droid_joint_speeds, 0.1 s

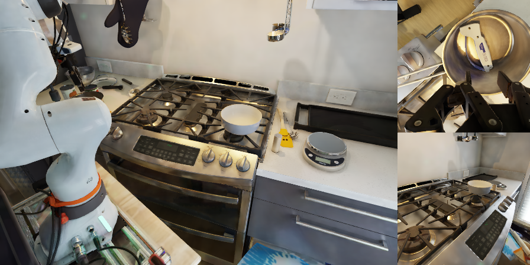R joints 77 29 -11 -93 -4 119 91, 277 603 174, 9 -12 -99, 38 92 -8, 44. Camera -70 -522 633, 58 57 -59, 68 -73 -3

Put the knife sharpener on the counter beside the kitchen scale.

[-0.26, 0.12, 0.15, 0.16, 0.14, -0.07, -0.85, 0.50]
